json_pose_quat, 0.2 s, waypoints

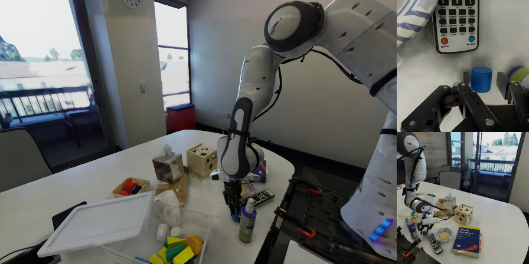R 364 61 21, -28 14 -95, -85 42 31, 44. Camera 171 536 603, 59 -72 -37, -78 -63 -2
{"arm": {"position": [0.364, 0.061, 0.021], "rotation": [0.084, 0.522, -0.838, -0.133], "gripper": 0.044}}

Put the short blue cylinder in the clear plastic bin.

{"arm": {"rotation": [0.082, 0.525, -0.837, -0.132]}}
